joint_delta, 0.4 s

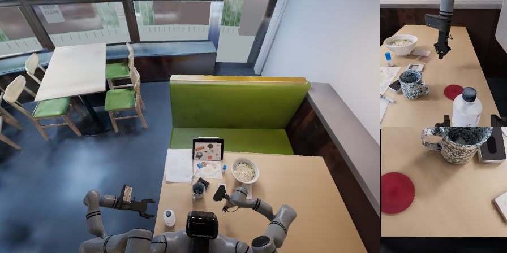R joints 36 86 -127 -108 -126 -87 185, 278 -180 78, 11 6 -99, 84 -55 6, 0. L joints 1 -82 66 74 76 114 -87, 198 262 220, 7 -82 -57, -100 -8 0, 66. Camera -73 56 1288, 65 2 -76, 6 -100 2

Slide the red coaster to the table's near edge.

R475446560497566510476500 L508536552509454477517500
